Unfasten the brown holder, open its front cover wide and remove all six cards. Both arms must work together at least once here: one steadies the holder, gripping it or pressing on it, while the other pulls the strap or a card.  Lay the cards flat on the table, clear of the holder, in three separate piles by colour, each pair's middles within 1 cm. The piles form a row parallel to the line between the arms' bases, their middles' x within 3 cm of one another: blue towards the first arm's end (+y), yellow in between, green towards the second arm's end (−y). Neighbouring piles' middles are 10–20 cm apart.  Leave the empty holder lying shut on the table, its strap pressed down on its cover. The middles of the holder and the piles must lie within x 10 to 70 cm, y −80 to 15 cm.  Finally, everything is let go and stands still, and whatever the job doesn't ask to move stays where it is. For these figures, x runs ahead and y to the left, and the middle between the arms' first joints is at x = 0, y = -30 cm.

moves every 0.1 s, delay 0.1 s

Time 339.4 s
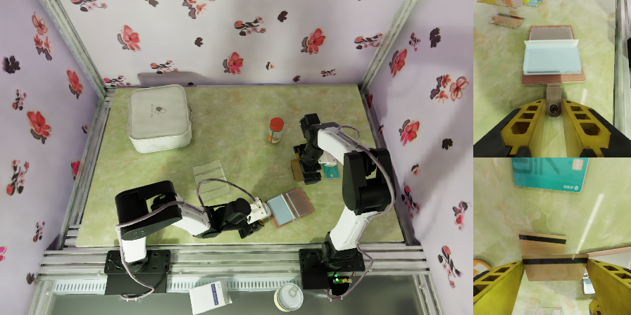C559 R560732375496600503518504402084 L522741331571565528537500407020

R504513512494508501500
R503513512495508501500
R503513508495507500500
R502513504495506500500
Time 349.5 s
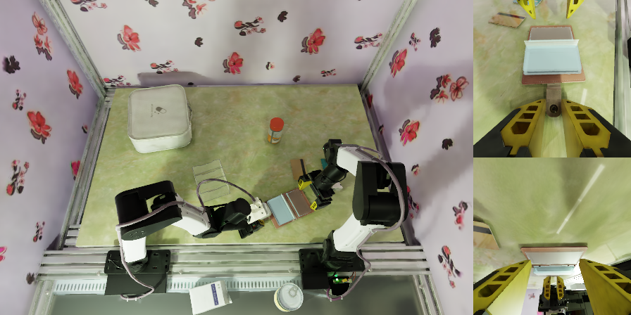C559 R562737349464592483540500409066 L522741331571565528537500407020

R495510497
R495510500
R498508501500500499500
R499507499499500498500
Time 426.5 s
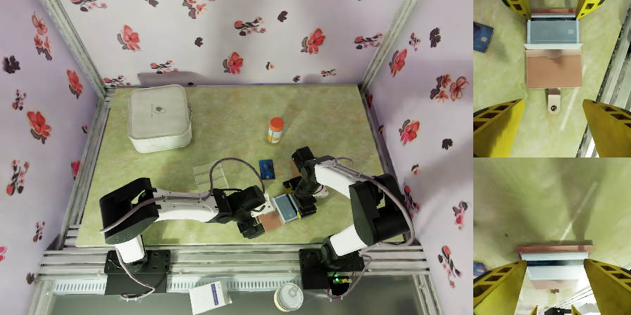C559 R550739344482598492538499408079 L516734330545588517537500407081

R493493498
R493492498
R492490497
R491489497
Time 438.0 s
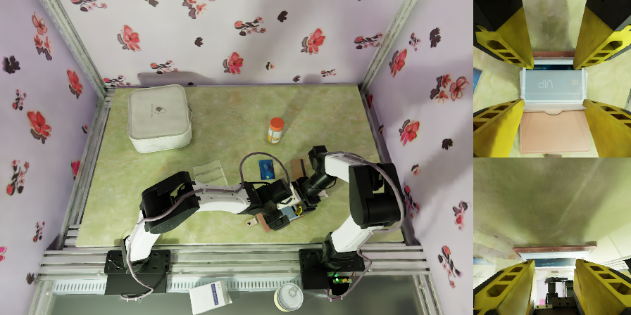C559 R549739344454587480539499408057 L537739338546587519539500408081

R498500499 L494506498
R497500499 L494506498
R497500499 L494506498
R497501499 L494506498
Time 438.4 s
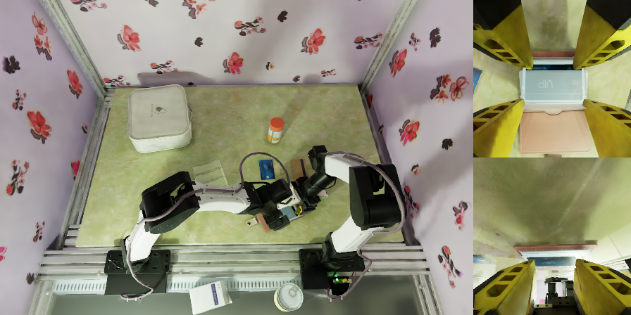C559 R549738344455587481539500408057 L537739338546587519539500408081

R497501499 L494506498
R497501499 L494506498
R497501499 L494506498
R497501499 L494506498
R497501499 L494506498
R497501499 L494506498
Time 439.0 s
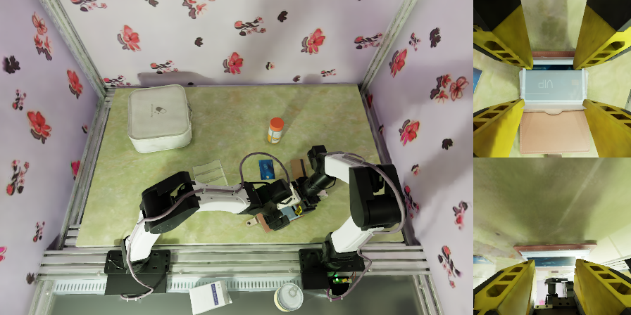C559 R549738344456587481539499408057 L537739338546587519539500408081

R498500499 L494506498
R497499499 L492506497
R497498499 L491507496
R497496499 L490507496
R496495499 L488507495499500503500
R496493499 L487508495498500503500
R495492498 L485508494498500504500
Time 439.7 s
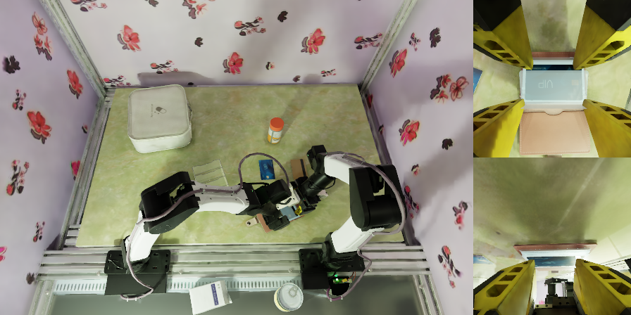C559 R548738344456588481539500408057 L537739338547586519539500408081

R494492498 L484508494498500505500
R494491498 L483509493498500505500
R493491497 L483509493498500506500
R492491497 L484509493498500506500
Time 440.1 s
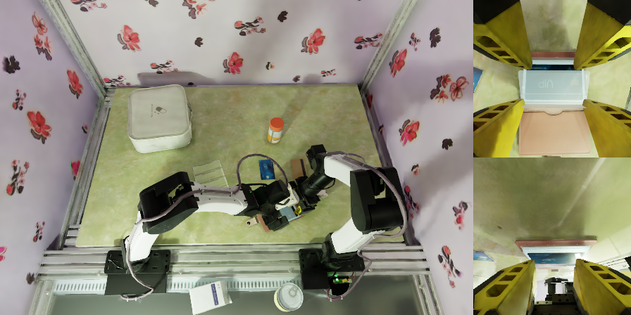C559 R548737344456588482539500408057 L537739338549585520539500408081

R493492497 L484509493497500507500
R494494498498500502500 L484509494497500506500
R494495498497500502500 L485508494497500506500
R495495498497500503500 L485508494498500506500
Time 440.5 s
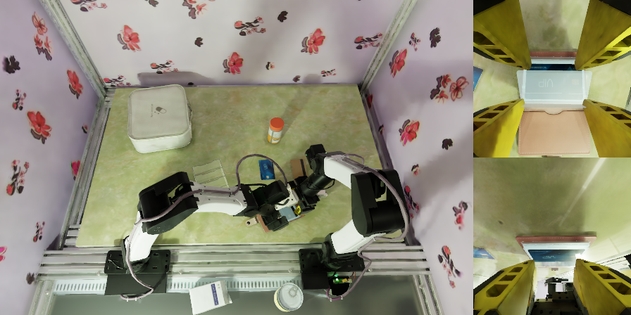C559 R547736343457588483538501408057 L537739338549585520539499408081

R495495498497500503500 L485508493497500507500
R495495498497499503500 L485508494497500507500
R495495498497499503500 L485508494497500507500
R495495498497500503500 L485508494497500507500
R496495499497499503500 L487504495498500507500
R497495499497499503500 L489500496497500507500
R496495499497499503500 L488495495497500507500
R496495499497499503500 L488489495498500506500
R495494498498499502500 L479488491498500505500
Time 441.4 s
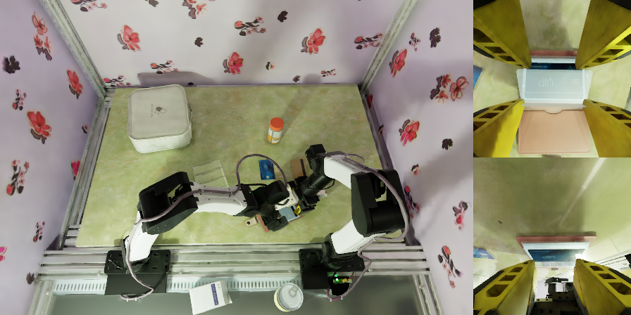C559 R547736343456588482538500408057 L536739338547586520539499408081

R495494498498499502500 L470486488499501504500
R495494499 L465483485
R497493500 L466478485
R495492501 L470476487
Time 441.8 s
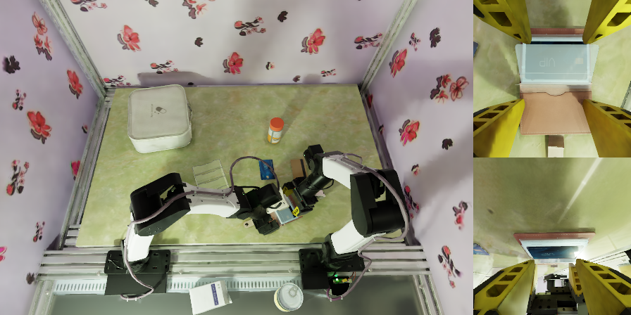C559 R545735341454586479540499408057 L525739334542589518540499408081

R493491501 L471477487
R490490501 L471479486
R488490501502502499500 L472479486
R485492500502502499500 L483481490
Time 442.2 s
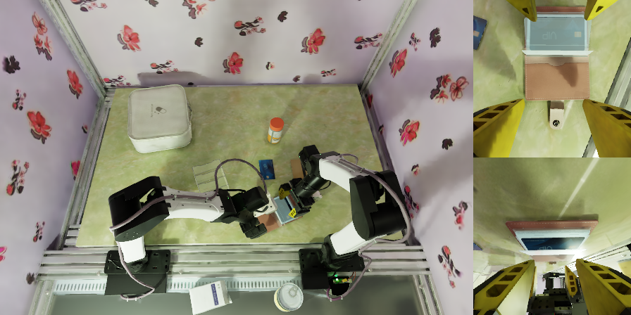C559 R541733339454586478541498409057 L515737330542589518540500408081

R483493499502503499500 L493483494
R488495502502503499500 L500486497
R489497504503504499500 L499489497
R490500506504504499500 L499489497
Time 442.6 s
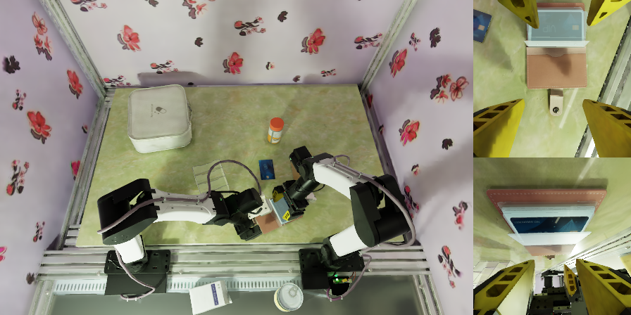C559 R536731336455586476541496409057 L513736329543589518539500408081

R488500505505503499500 L499488497
R490500506505502500500 L500489498
R493501507505503500500 L499493499
R494502508505503500500 L498498499
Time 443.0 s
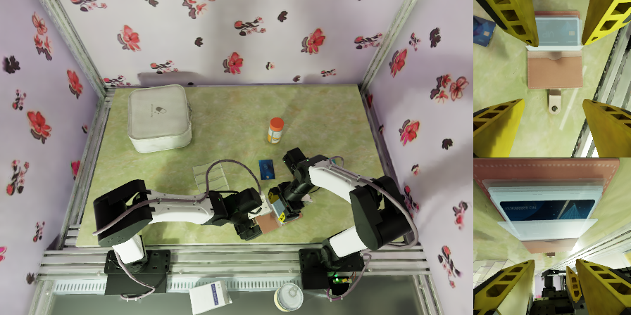C559 R532731335455586476541496409057 L514733328545588518539500408081

R493503507505502500500 L498501499
R492502507505502500500
R493502508505502500500
R496502509505502500500
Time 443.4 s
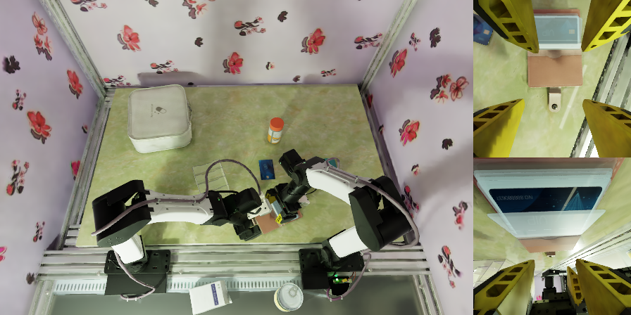C559 R530731334455586476540495409057 L513733328544588518539500408081

R498502510505502500500
R500502510505502500500
R500502509505501500500
R500502509505501500500
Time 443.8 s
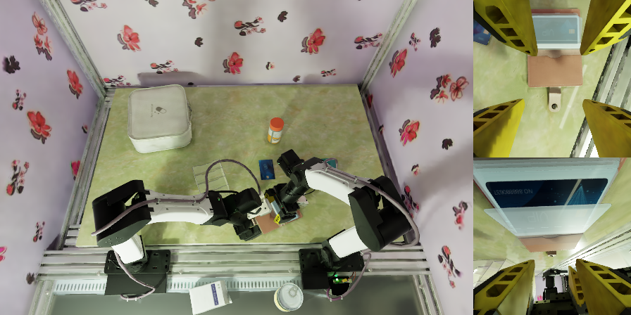C559 R529731334455586476539495408057 L513733328544588518539500408081

R500501509505501500500
R501501508505501500500
R502501507504500499500
R502501505503500499500
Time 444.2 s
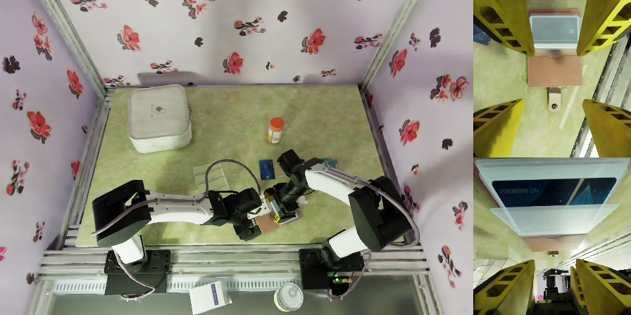C559 R528731335454586479539498408057 L513733328544588518539500408081

R503501504
R503501503
R502501502
hold
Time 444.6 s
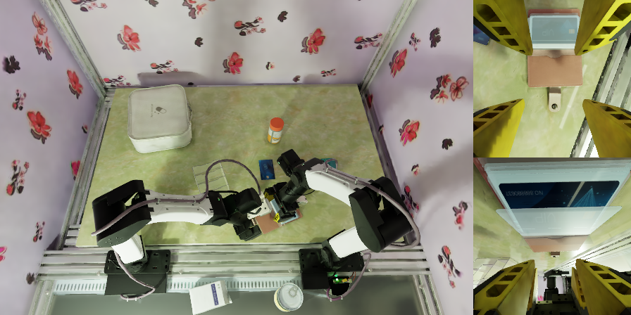C559 R529732335454587480539499408057 L513733328544588518539500408081

hold
hold
hold
R512500505
R525500510500500499500
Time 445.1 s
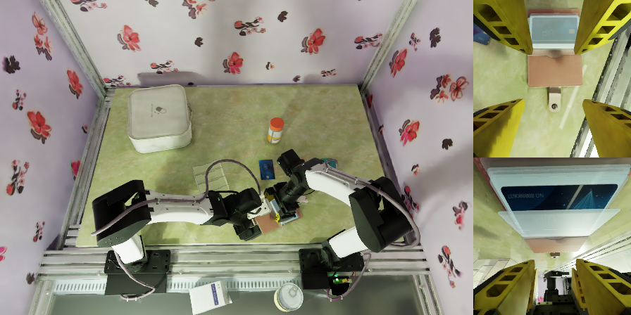C559 R529732336455587480539500408057 L513733328544588518539500408080

R535500513
R539500510498498498500
R537500507497496499500
R532500505496495499500
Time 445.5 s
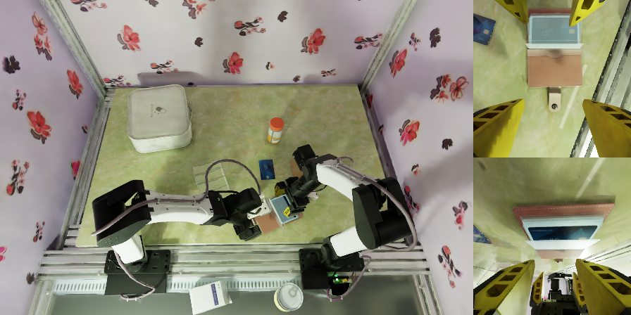C559 R541732343454588485535503406057 L513733328544588518539500408080

R526500501496495500500
R516500497495495500500
R511504496495496500500
R508507496495497500500
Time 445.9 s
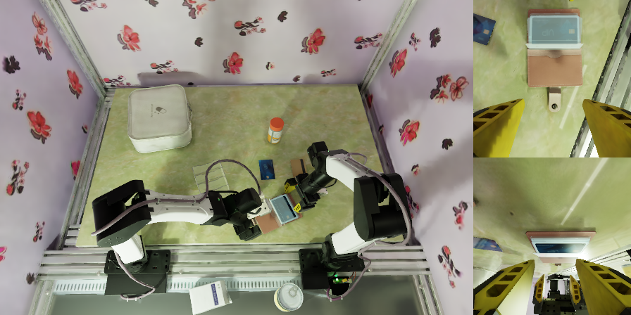C559 R547732345454588485537503407057 L513733328544588518539500408080

R507506496495498500500
R504507496495499500500
R501508496496499500500
R501508496496500500500
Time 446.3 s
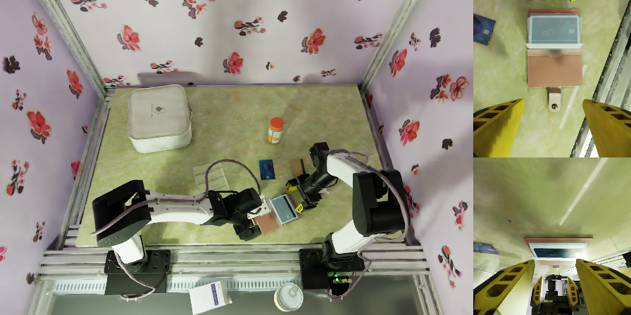C559 R548734344454587483539502408057 L513733328544588518539500408080

R500508496496500500500
R499509495496500500500
R499510494496500500500
R498511493496500500500
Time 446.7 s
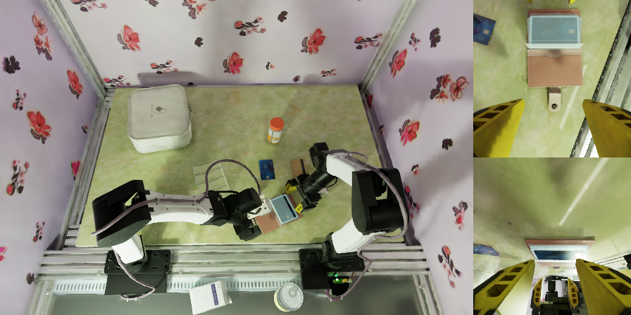C559 R548735345454587483539503408057 L513733328544588518539500408080

R498511493496500500500
R498511493495501500500
R498509493495501500500
R498507493495501500500
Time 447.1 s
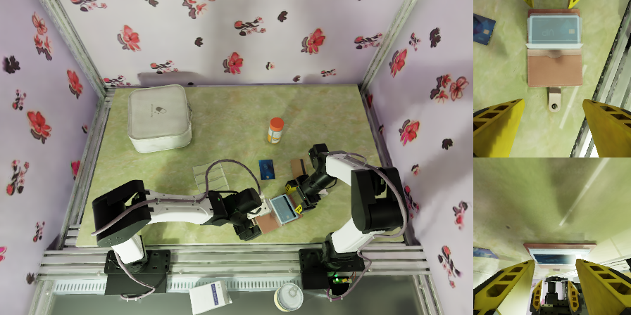C559 R548737345454587484539503408057 L513733328544588518539500408080

R498506493495501500500
R498505493495501500500
R499505492495501500500
R499504493495500500500
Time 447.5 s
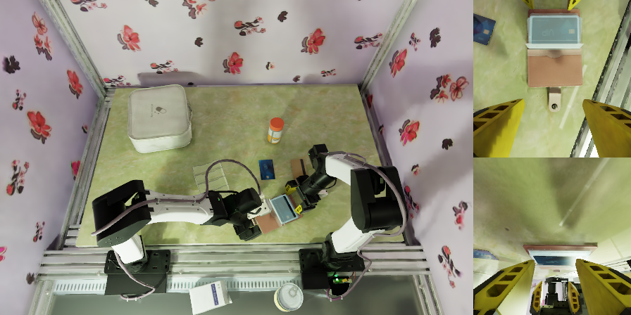C559 R548737345454587483539503408057 L513733328544588518539500408080

R499502495497500500500
R498501497
R499499498
hold
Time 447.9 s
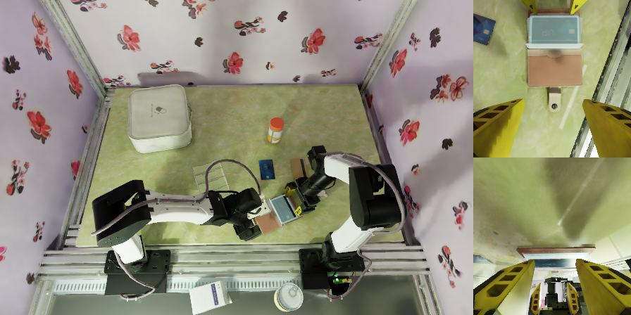C559 R548738344455587481539500408057 L513733328544588518539500408080

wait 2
R498499498
R497499498
R495499498
R494499498
R494498499
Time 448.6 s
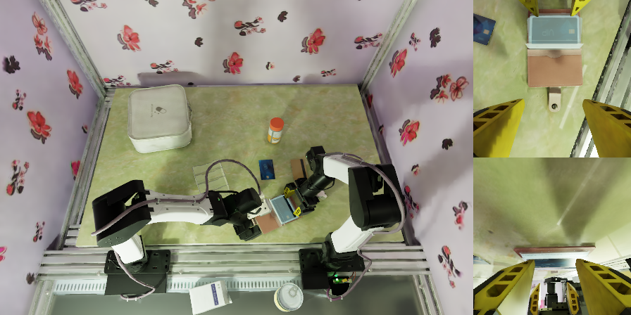C559 R547739343455587479539498408057 L513733328544588518539500408080

R494496500
R494495501
R493494501
R493493501
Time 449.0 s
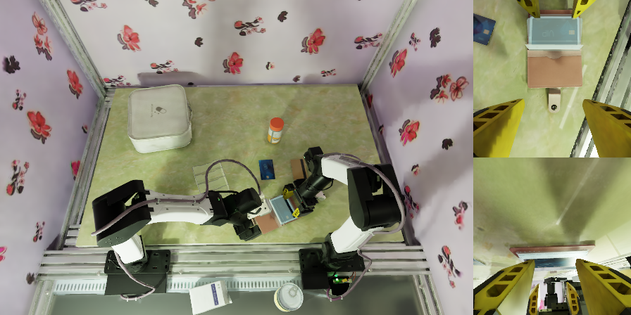C559 R546739342456587478539497408057 L513733328544588518539500408080

R492492501
R492491501503501501500
R491490501503501501500
R491490500502501502500
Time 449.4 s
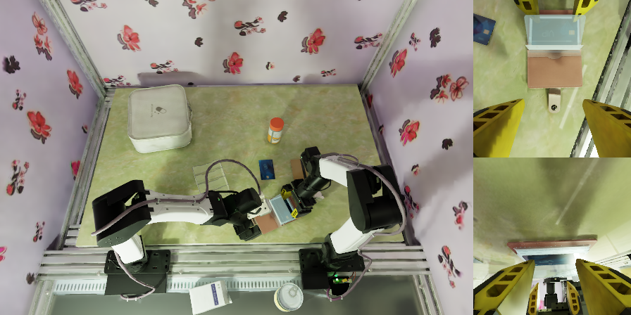C559 R544738341456587478539497408057 L513733328544588518539500408080

R491490500
R491490500
R490489499
R492490500502501502500
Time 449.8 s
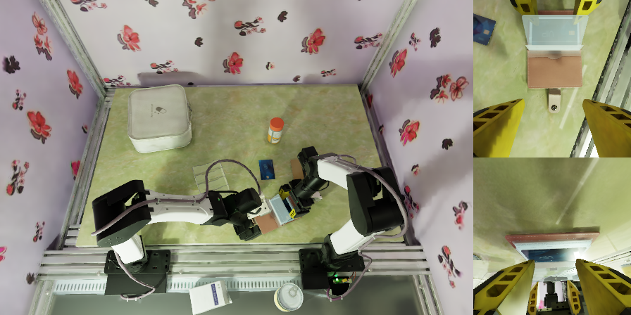C559 R543737340456587478539497408057 L513733328544588518539500408080

R494491501502501502500
R496493502
R496493502
R496493502502500502500
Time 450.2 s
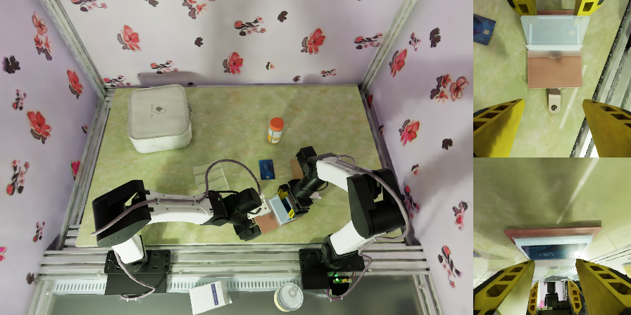C559 R542736340457588479539497408057 L513733328544588518539500408080

R496493502502500502500
R497494502
R498496501
R499497500
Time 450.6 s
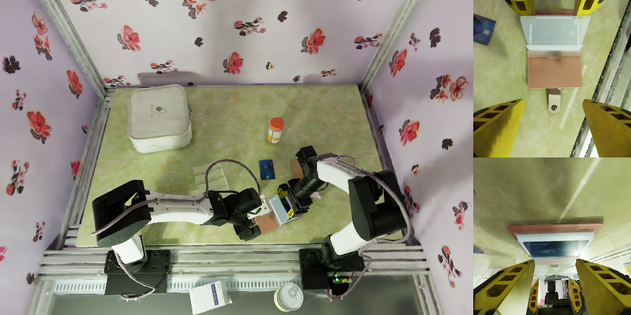C559 R541735340455587480539499408057 L513733328544588518539500408080

hold
hold
hold
hold
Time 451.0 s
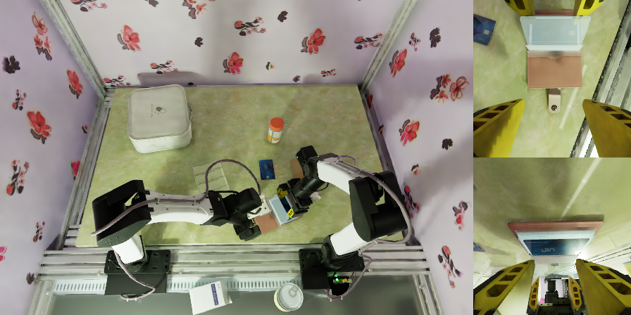C559 R541735340455587480539499408057 L513733328544588518539500408080

hold
hold
hold
R493500499501500500523
R486500496501500500523
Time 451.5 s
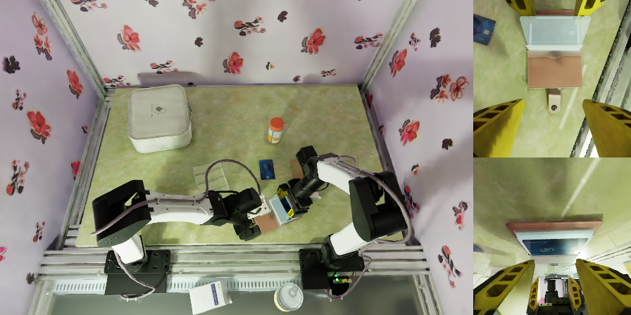C559 R541734340455587480539498408067 L513733328544588518539500408080

R481500494501500500513
R480502495
R480504496
R480507497501503501500
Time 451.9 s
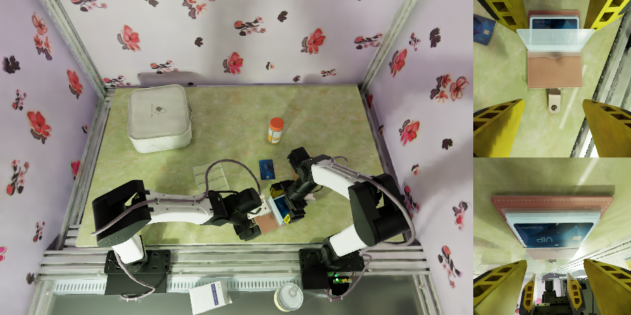C559 R535733337456587478541498409079 L513733328544588518539500408080

R481509497501503501500
R482510498502503501500
R488509500502503501500
R494508503502503501500
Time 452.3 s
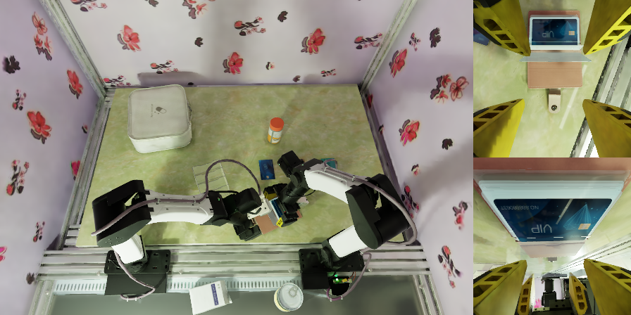C559 R529734334456587478541497409079 L513733328544588518539500408080

R507503509502503501500
R517499513
R526499515
R530500514
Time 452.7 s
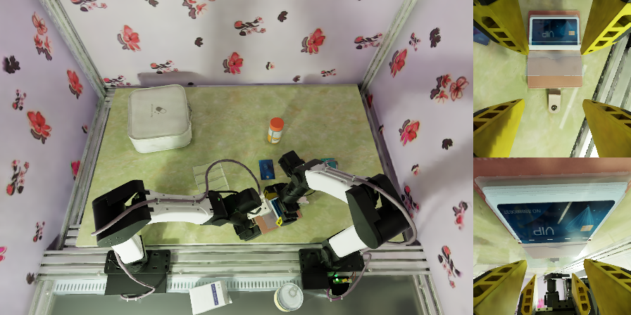C559 R533734337455587480536497407079 L513733328544588518539500408080

R520500509502497501500
R517502507501496501500
R516504506500496501500
R518506508500497501500
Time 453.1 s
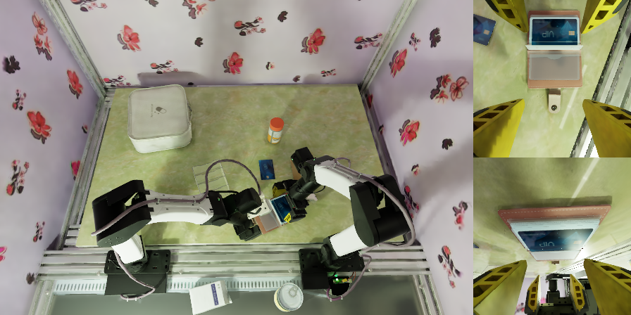C559 R539734339454587481537499407079 L513733328544588518539500408080

R513506506500497501500
R511506504499497501500
R510505504499497501500
R511506505
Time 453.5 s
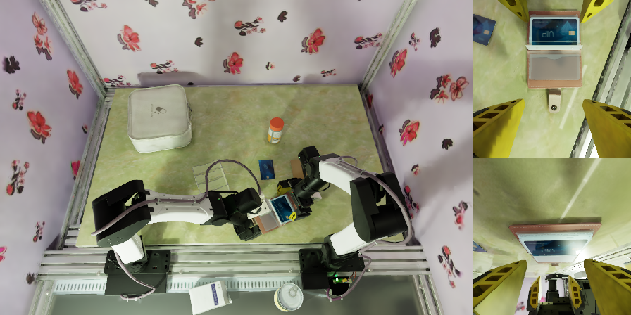C559 R542735341454587481537500407079 L513733328544588518539500408080

R511506505
R510506504
R510506504
R509505503
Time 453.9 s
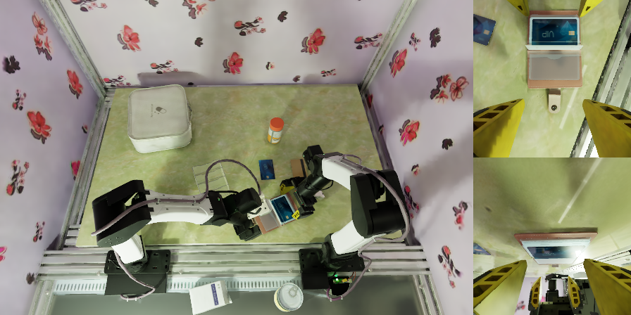C559 R545735342453586481538500408079 L513733328544588518539500408080

R507505502
R505505501
R504505501
R504505501
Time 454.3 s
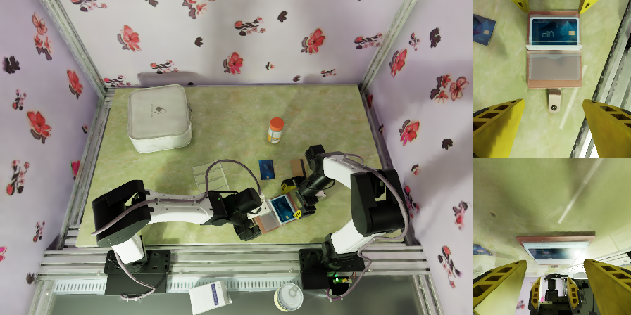C559 R546735342453586481539501408079 L513733328544588518539500408080

R504504501
R503504501
R502502501
hold
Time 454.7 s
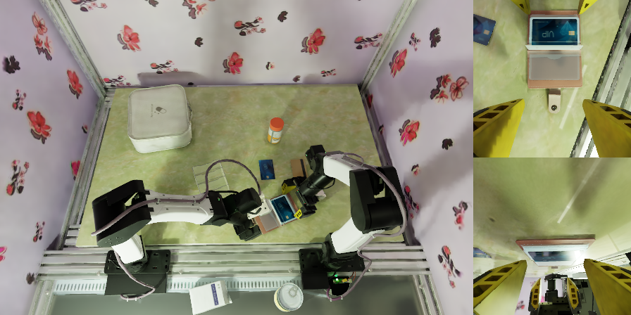C559 R546736343453586479539499408079 L513733328544588518539500408080

hold
hold
hold
hold
R501502499 L510500504500500500510
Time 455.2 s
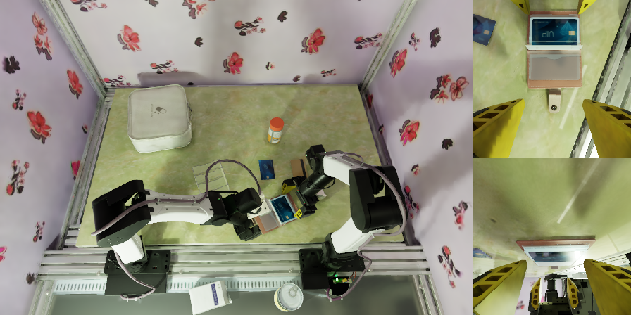C559 R546736343453586479539499408079 L513733328544588518539500408080

R501503499500500500500 L519501507500500500510
R500505499 L528502511500500500506
R500506499499500501500 L530507512
R500506499 L526512510499499503500
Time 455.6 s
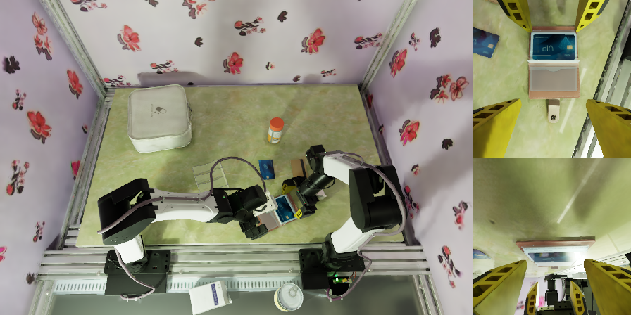C559 R546737343453586479539499408079 L519731330546586519539500408090

R500506499 L522512509498499504500
R499505500 L517512507498500504500
R498505500 L512513506498500505500
R498506500 L506516504498500505500
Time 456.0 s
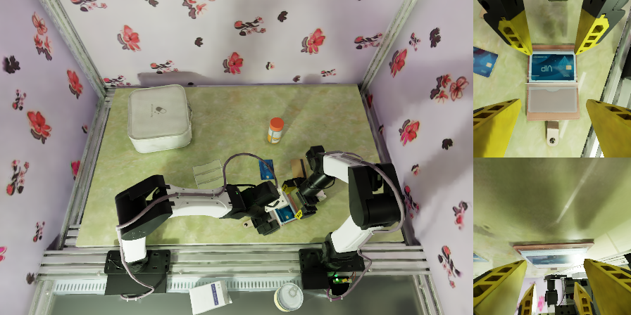C559 R547738342453585477539497408079 L529731334548585520539499408090

R498506500 L504518503498499506500
R498506500 L501517502498499506500
R498506499 L502517502498500505500
R497507498 L501517502498500505500
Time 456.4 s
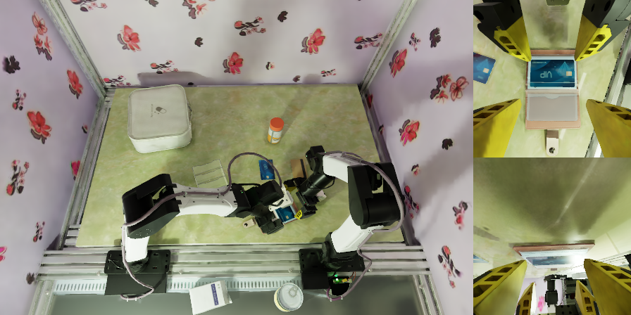C559 R547738342453585477539497408079 L531732335548586520539499408090

R497507498 L501519502498500505500
R498507498 L502519503498499505500
R498506497 L501516502498499505500
R498506497 L501514502498499504500
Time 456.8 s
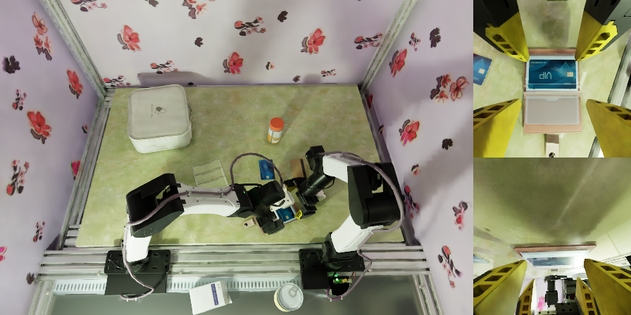C559 R547738343453586478539498408079 L532734335547586519539500408090

R498505497 L499512502498500504500
R498505497 L498513501498500504500
R498504498 L498513501498500504500
R498504498 L498513501498499504500
